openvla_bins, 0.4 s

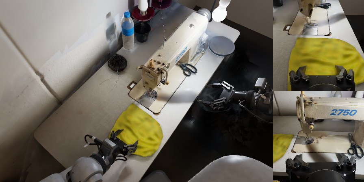R 282 10 817, -69 -11 71, 55 -73 42, 88. L -28 196 857, 43 -21 88, 82 50 -29, 80. Camera 852, 0 -50 -87

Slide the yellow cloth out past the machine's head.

128 128 128 128 128 128 255 100 137 123 128 127 127 230
